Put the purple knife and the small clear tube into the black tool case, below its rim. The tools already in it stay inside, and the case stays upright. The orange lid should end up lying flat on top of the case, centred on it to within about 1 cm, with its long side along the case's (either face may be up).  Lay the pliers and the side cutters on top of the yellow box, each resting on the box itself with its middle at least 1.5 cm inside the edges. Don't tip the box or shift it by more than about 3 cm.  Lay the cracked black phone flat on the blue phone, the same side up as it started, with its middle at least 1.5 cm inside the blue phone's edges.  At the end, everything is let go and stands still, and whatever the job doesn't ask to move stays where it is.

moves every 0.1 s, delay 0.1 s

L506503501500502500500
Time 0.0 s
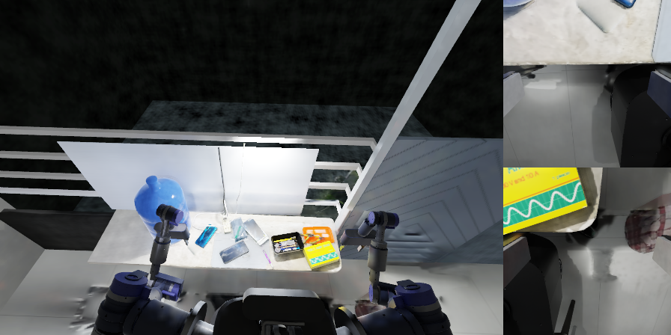C545 R637789375500600499600500496090e643772316 L403787384501600499600499495090e394772328

L513506503500505499500
L526512505500511498500
L537518506500515498500
L547523507500518498500
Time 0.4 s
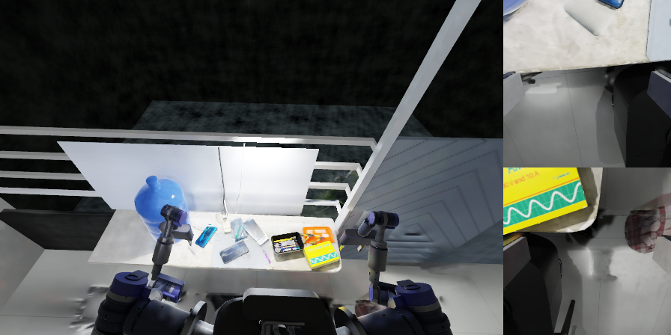C545 R637789375500600499600500496090e643772316 L410790386502600499599498485090e395773327

L553526509499521497500
L556527509499522497500
L556526509499522497500
L556526509499522497500
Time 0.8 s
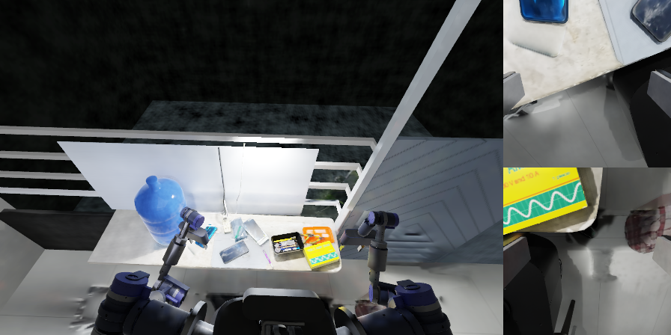C545 R637789375500600499600500496090e643772316 L431802388505600497590494456090e401773326

L555526510499522497500
L555526509499522497500
L556525510499521498500
L555524510498521498500
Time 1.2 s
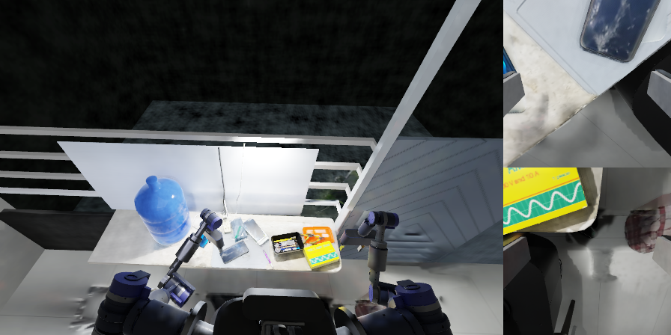C545 R637789375500600499600500496090e643772316 L454814392506600493571490430090e408771330

L553523509498521498500
L541522507499516498500
L530521505499511499500
L516518503500506499500
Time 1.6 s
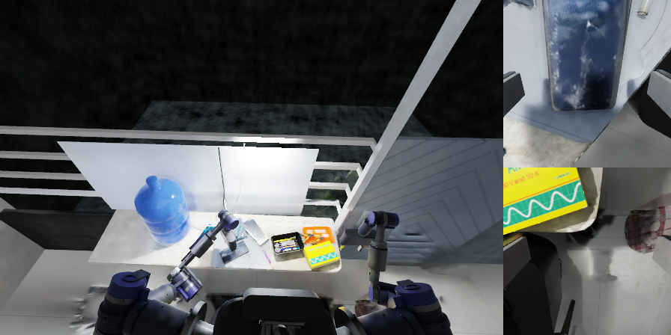C545 R637789375500600499600500496090e643772316 L472824394506599488551487415090e417768336

L507514501
L503507501
L502502500e499498503
L502500501
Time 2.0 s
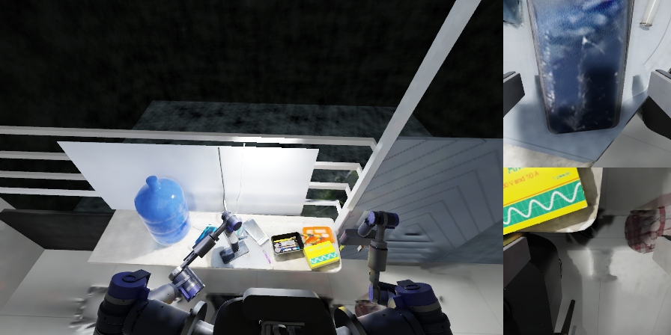C545 R637789375500600499600500496090e643772316 L475829395507599488548486413090e419767336

L502500501
L503499500
L502499500
hold
L504506503
L506512505
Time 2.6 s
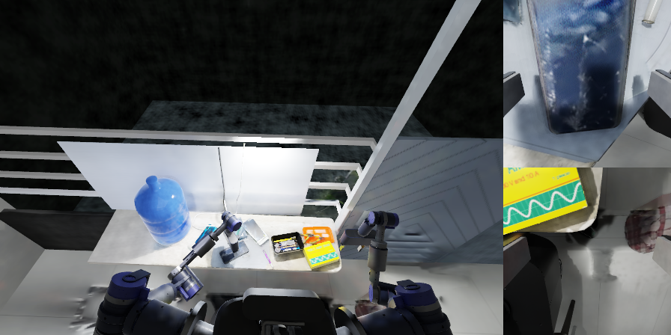C545 R637789375500600499600500496090e643772316 L475829395507599488548486413090e418767337

L504515503
L502516501
L502511498500501501500
L502505496501501501500
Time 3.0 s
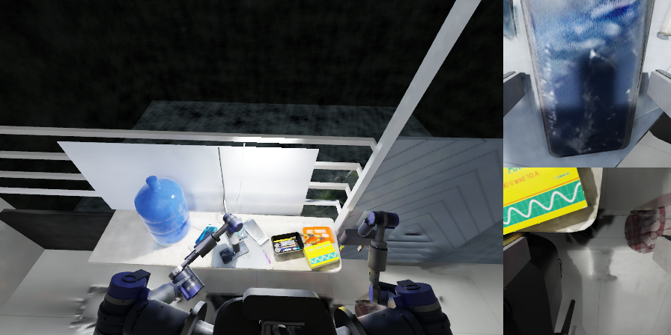C545 R637789375500600499600500496090e643772316 L476835396507599488548486413090e419767337

L503502496502500501500
L502502495503500502500
L502501496503500502500
L502501496e494501499
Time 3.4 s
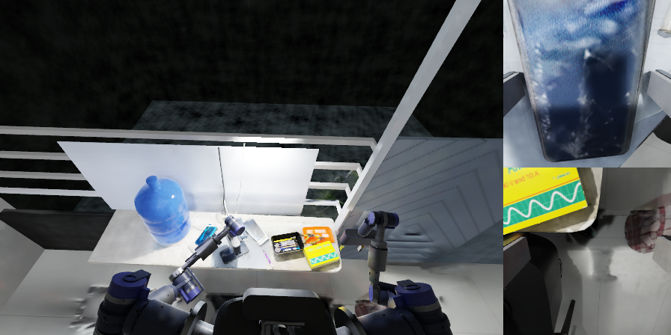C545 R637789375500600499600500496090e643772316 L477836395504600491547490412090e419768335

L502502497502500501500e494501500
L500502498503500502500
L501502498503500502500
L501502498503501501500
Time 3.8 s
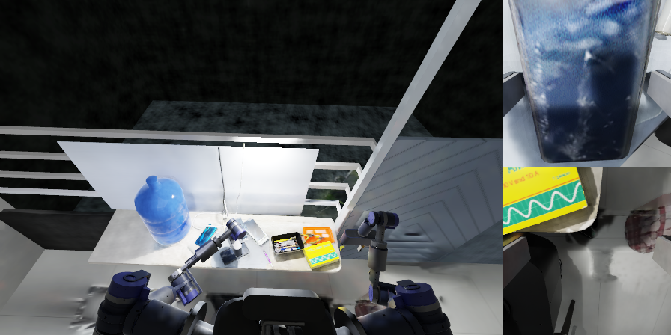C545 R637789375500600499600500496090e643772316 L478837394502600495547494412090e418768334

L501502499503501501500
L500503499504500502500
hold
hold
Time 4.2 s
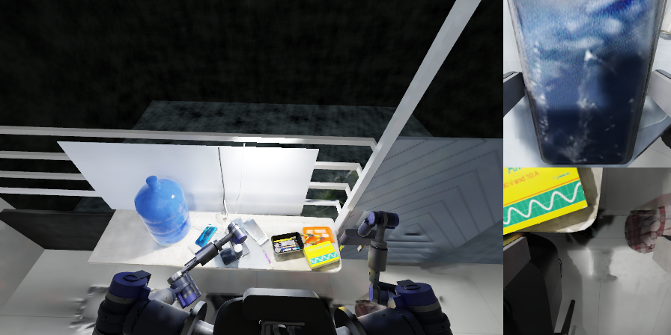C545 R637789375500600499600500496090e643772316 L478838393500600500547500412090e418769332

hold
hold
L500500500500500500460
L500500500500500500460
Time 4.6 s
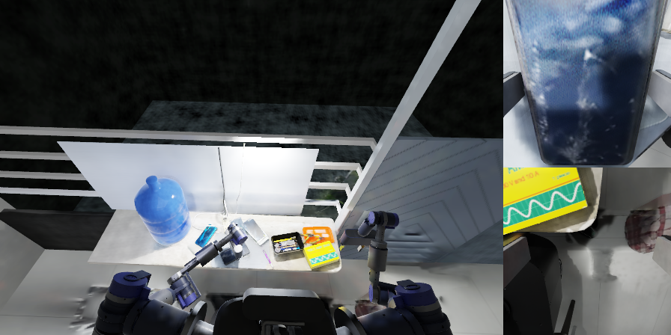C545 R637789375500600499600500496090e643772316 L478838393500600500547500412089e418770332

L500499500500500500460
L500500500500500500460
L501500500500500500460
L499493499
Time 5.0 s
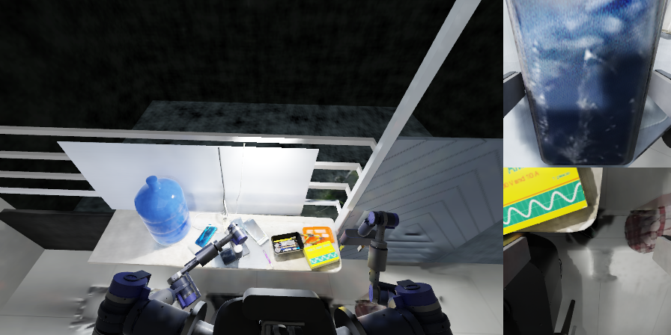C545 R637789375500600499600500496090e643772316 L478838393500600500547500412089e418770332

L498486499
L487480501500496500490
L476476502500494500490
L458486505500490500490
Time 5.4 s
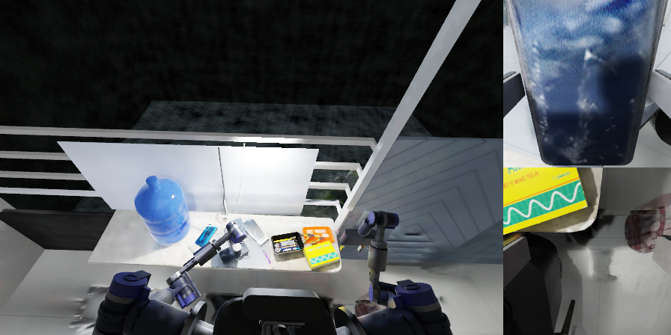C545 R637789375500600499600500496090e643772316 L475831393500600500550500413089e415770331

L445497507500487500490
L437502508499486500490
L436502509500485500490
L440504513500485501490
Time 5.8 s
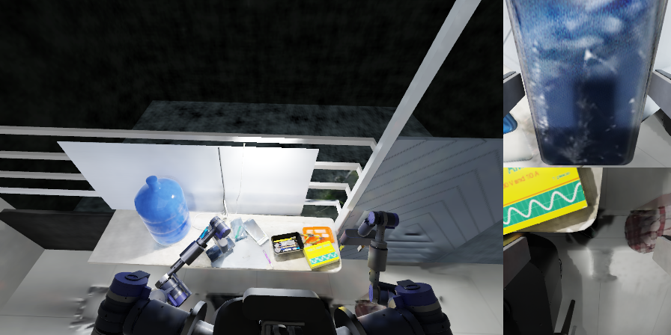C545 R637789375500600499600500496090e643772316 L452829397500600500565500424089e403772329

L445504516500486501490
L456506523500490500490
L464507529500494500490
L475507529500496500490
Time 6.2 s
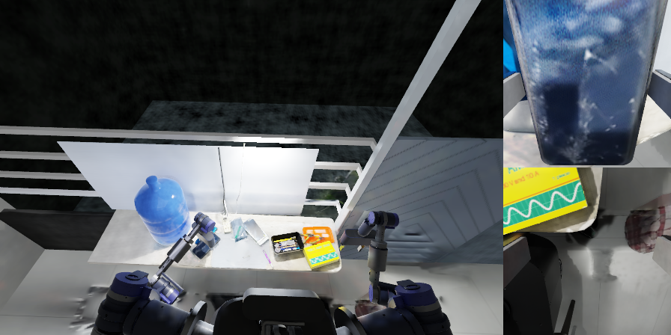C545 R637789375500600499600500496090e643772316 L431832405499600500578500437089e393771329

L482506527500496500490
L491507516
L496509507
L499506502
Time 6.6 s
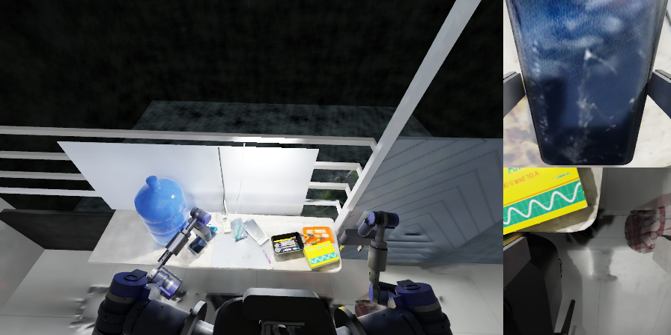C545 R637789375500600499600500496090e643772316 L425835414499600500581500441089e392768335

hold
hold
hold
L500500499500501500514
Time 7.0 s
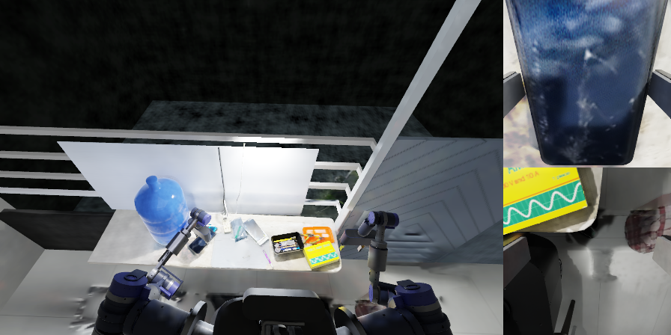C545 R637789375500600499600500496090e643772316 L425836414499600499581500441089e392768335

hold
hold
hold
hold
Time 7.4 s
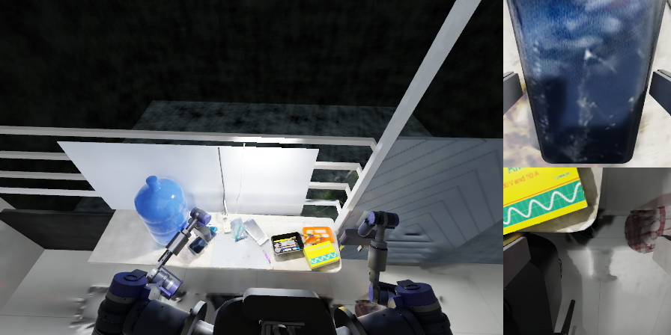C545 R637789375500600499600500496090e643772316 L425836414499600500580500440092e392768335

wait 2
L500495501
L500490500
L508483497500502500500
L514478495500504500500
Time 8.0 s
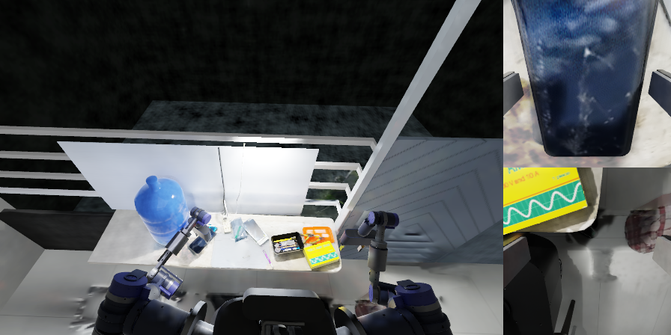C545 R637789375500600499600500496090e643772316 L425833414499600500579500439091e392768335

L533483489500509500500
L550489483500513500500
L560492480500514499500
L562492479500514499500
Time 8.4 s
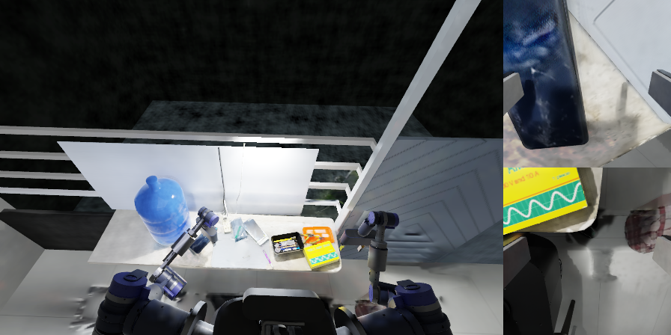C545 R637789375500600499600500496090e643772316 L441827408500600500570500429091e398768336

L563493478500515500500
L563493478500515500500
L563492478500515500500
L563492478500514500500
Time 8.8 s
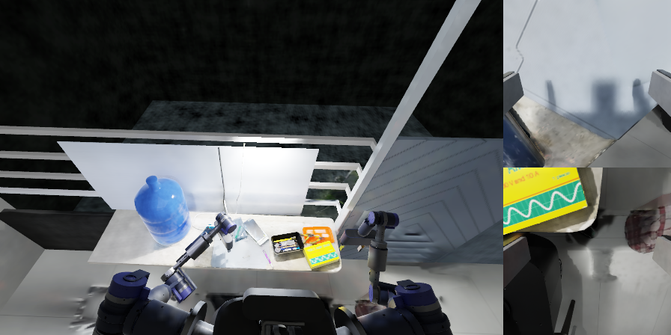C545 R637789375500600499600500496090e643772316 L467824398500600500553500415091e412768336

L561493479500514500500
L558493480500514500500
L544498486500510500500
L531503490500507500500
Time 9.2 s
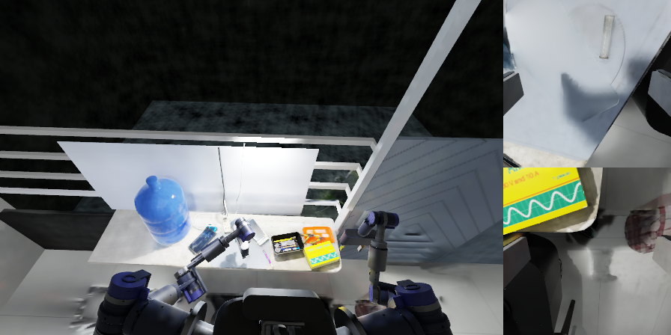C545 R637789375500600499600500496090e643772316 L491821389499600500536500407091e426765336

L515510495500504500500e501497504
L505515498e493499504
L499510500
L499502500
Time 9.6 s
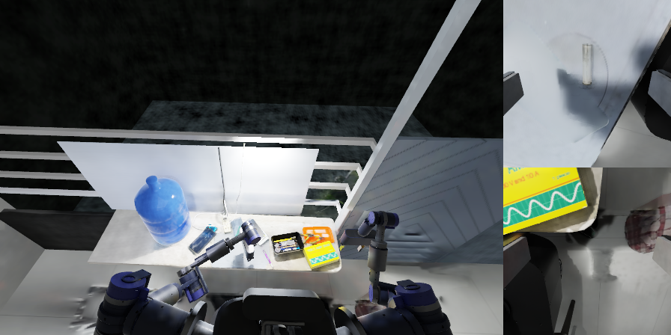C545 R637789375500600499600500496090e643772316 L496825388500600500530500405091e428764338

hold
hold
L500504500500500500460
L500507500500500500460
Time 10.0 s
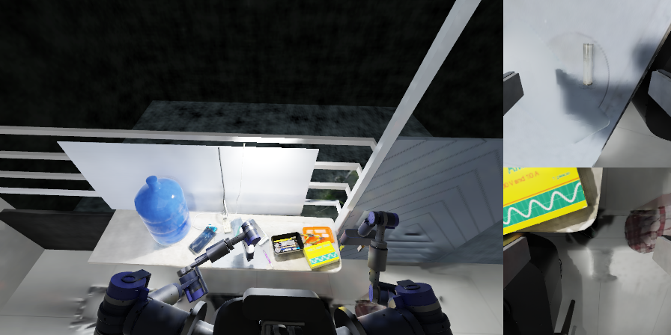C545 R637789375500600499600500496090e643772316 L496825388500600500530500405082e428764338

L501507499500501500460
L500508499500501500473
L500508499500500500486e493499504
L500508499500500500495e492498505
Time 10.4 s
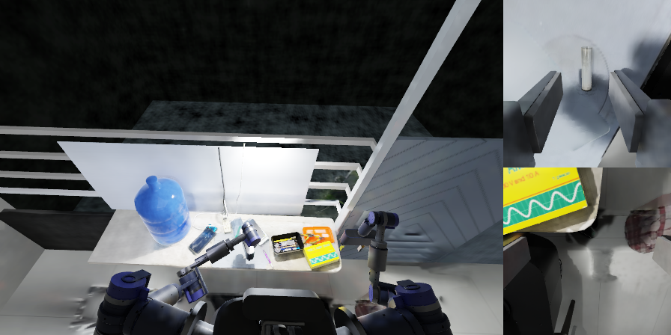C545 R637789375500600499600500496090e643772316 L497829387500600500530500405032e428764337

L499509500
L499509500
L500512499
L500516499
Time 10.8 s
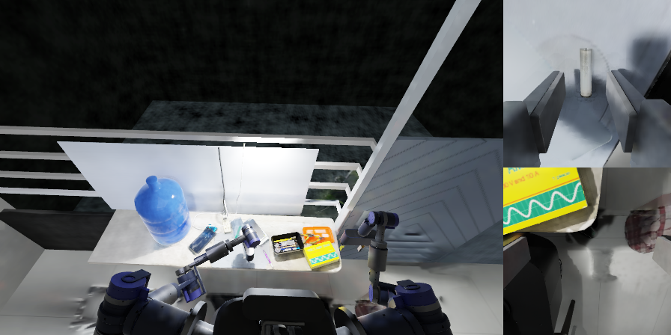C545 R637789375500600499600500496090e643772316 L497832387500600500530500404029e426764338

L500515499
L500512500e495499503
L500506500e495498504
L499502500
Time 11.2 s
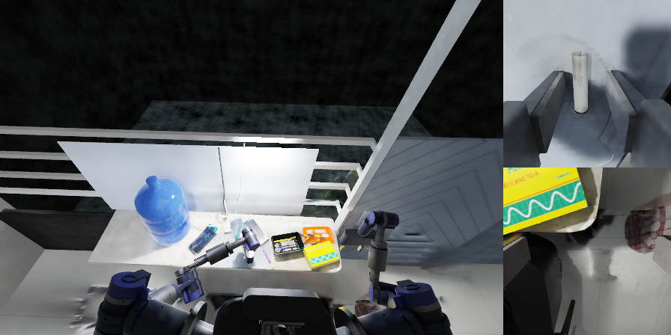C545 R637789375500600499600500496090e643772316 L497838386500600499529500404029e425765338

hold
hold
L499501500500501500478
L500501500500501500478
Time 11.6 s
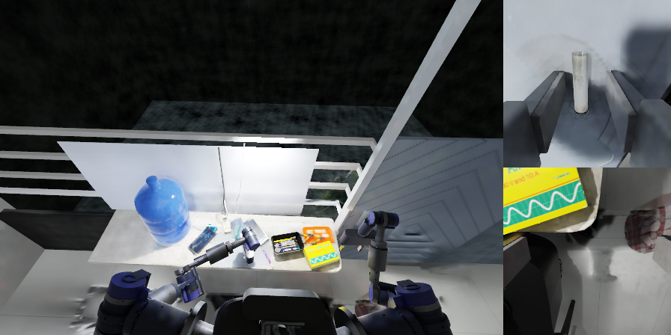C545 R637789375500600499600500496090e643772316 L497838387500600500529500404021e425764338

L500500500500500500495
hold
hold
hold
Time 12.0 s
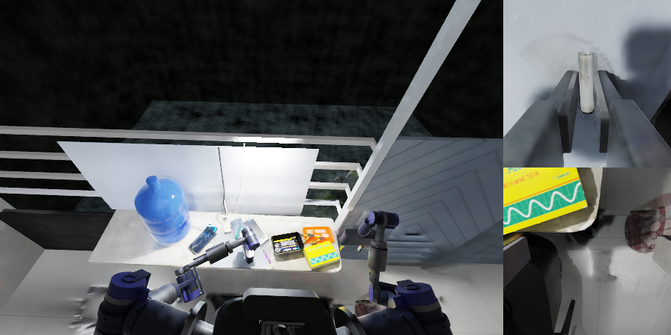C545 R637789375500600499600500496090e643772316 L497838387500600500529500404011e425764338

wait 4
L500493500
L500486500
L500471500
L500458501
L508459503501499498500
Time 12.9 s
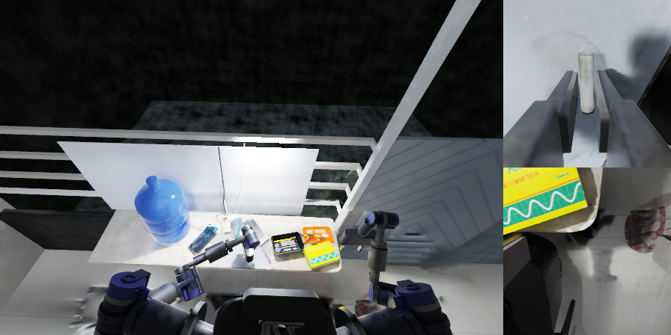C545 R637789375500600499600500496090e643772316 L496830386499600499529500404011e425763340

L516466504502498497500
L533481508502495495500
L549492512503493493500e523486509
L558497514504493492500e527484509
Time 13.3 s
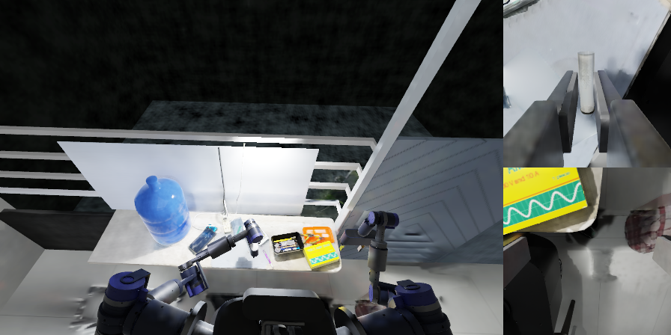C545 R637789375500600499600500496090e643772316 L506819389505600502534500406011e431760342

L561498515504493491500
L562498514504493491500
L562498514504493492500
L553503512504493493500e527481504
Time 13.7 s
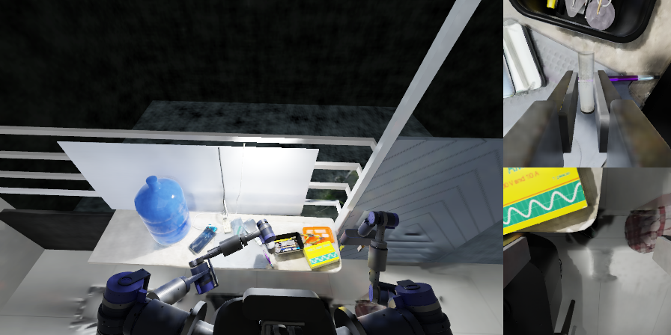C545 R637789375500600499600500496090e643772316 L532818394517598508545500411011e443753344

L543508509504494494500e520483504
L523518506502497497500
L511524503
L503520501
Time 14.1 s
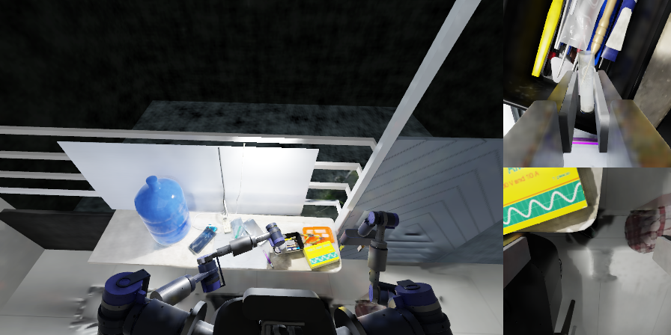C545 R637789375500600499600500496090e643772316 L547824398524596514552500414011e452748344

L501512500e498496505
L500506500e496496507
L499501501
hold
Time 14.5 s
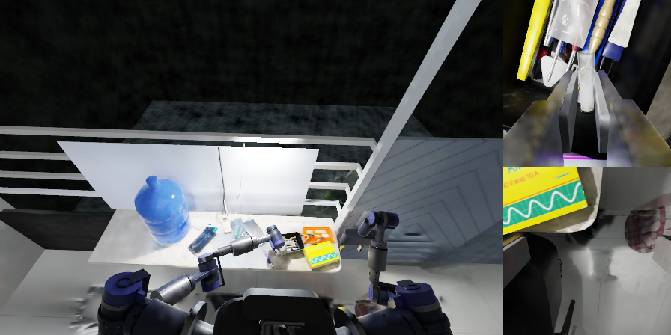C545 R637789375500600499600500496090e643772316 L547829397523596513551500414011e452747345

hold
hold
R500500500500500500460 L500500501500500500520
R500500500500500500460 L500500500500500500520
R500500500500500500460 L500500500500500500507
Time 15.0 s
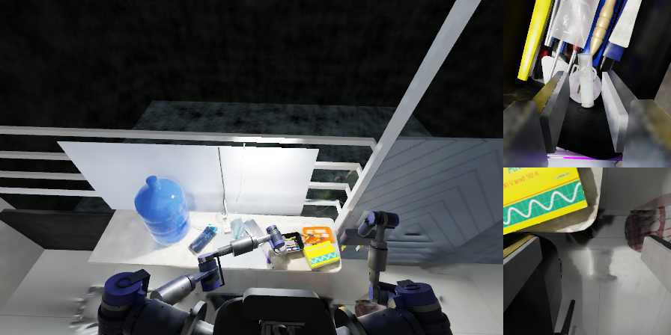C545 R637789375500600499600500496064e643772316 L547829398523596514551500414027e452747345

R500500500500500500477
R500500500500500500491
hold
hold
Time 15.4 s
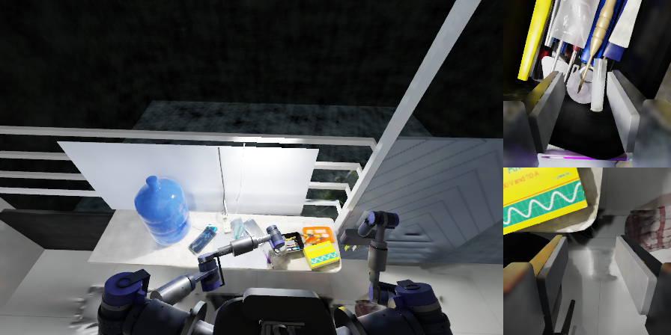C545 R637789375500600499600500496034e643772316 L547829398523596514551500414030e452747345

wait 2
R495503504500504500500 L500493500
R490506509500509500500 L500485500
R479512520500519500500 L496470500
R469518528500528500500 L491459499
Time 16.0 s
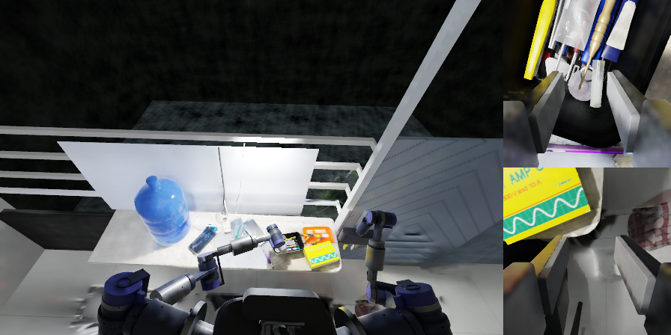C545 R635790379500600500599500485033e638772318 L547824397523596514551500414030e451746347

R460522535500534500500 L472466498499500502500e469498521
R456525538501537500500 L455477496498500504500e460501521
R454525539501538500500 L440487495498500506500
R454525539500538501500 L436491492497500505500
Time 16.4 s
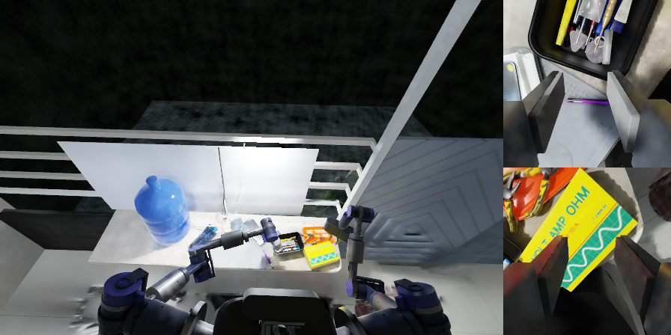C545 R619800394501600500577500436033e618770323 L534811396520597512551500414030e439747353

R454524540500538501500 L433494492496500505500
R454524540500538500500 L432494492496500506500
R455524539500537500500 L433494492497499506500
R456524539500537500500 L433493492497499505500
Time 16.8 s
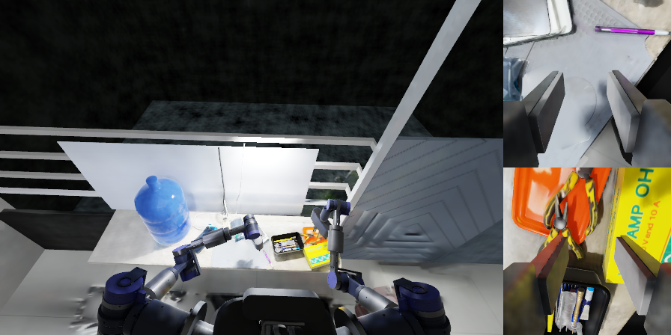C545 R601811411500600500527500404033e598763330 L506807393512599507551500414030e419751355

R468529528500527500500 L433493491497500505500
R478532518500516500500 L433493491497500506500e460509490
R490527508500508500500e505500504 L439494492497500505500e465508489
R498519503e509504500 L445495493497500504500
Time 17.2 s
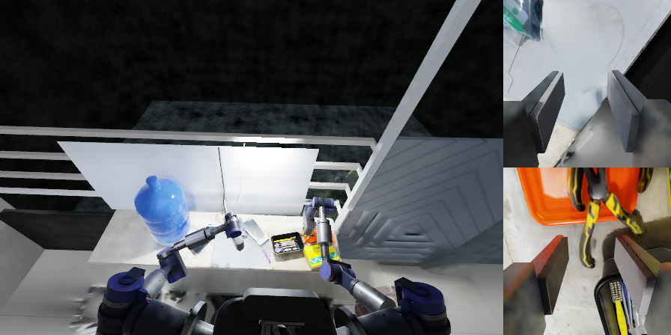C545 R589824422500600500492500400033e591756335 L478804390504600503551501414030e402754353

R502510500 L461497495498500503500
R501504499 L476498497499499502500
L490498499
L497500500
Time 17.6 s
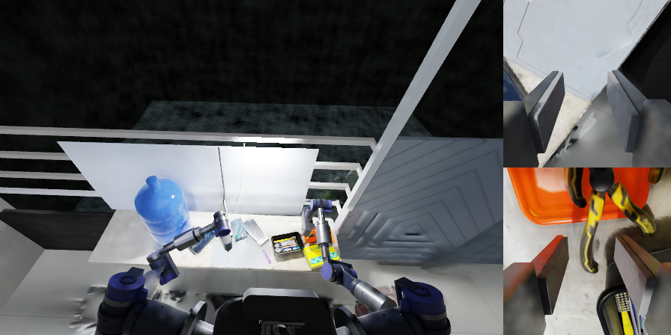C545 R589828422500600500492500400033e592757335 L464802388500600501551501414030e393755351

hold
hold
R500501501500501504495
R501503501501502508495
R502505501502503515500
